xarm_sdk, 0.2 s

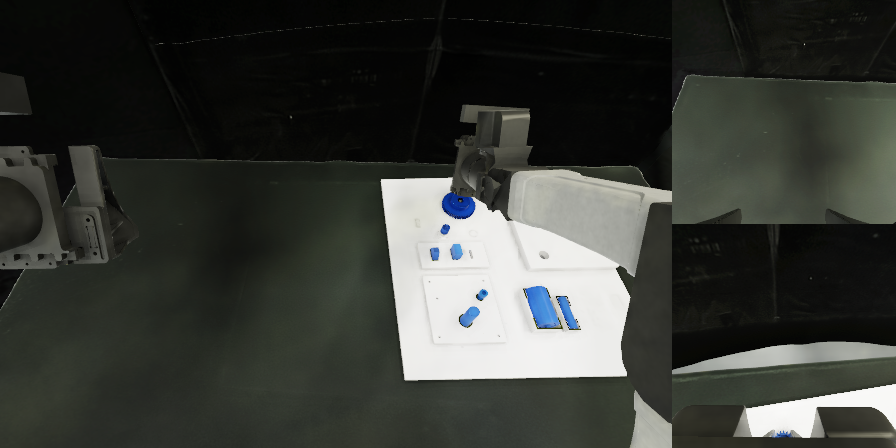R 569 -250 34, 79 -13 -60, -15 -99 2, 12. L 330 253 234, 75 0 -67, 1 -100 1, 73. Camera 136 -12 539, 56 1 -83, 0 -100 -2
right.set_servo_cartesian([569.2, -249.7, 33.8, 178.3, -53.3, -7.0])
right.set_gripper_position(133)
left.set_servo_cartesian([330.3, 252.9, 234.0, 179.2, -48.2, 1.0])
left.set_gripper_position(835)

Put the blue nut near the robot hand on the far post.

right.set_servo_cartesian([564.5, -249.5, 29.2, 179.0, -50.1, -8.1])
right.set_gripper_position(0)
left.set_servo_cartesian([330.3, 253.0, 233.8, 179.3, -48.1, 1.0])
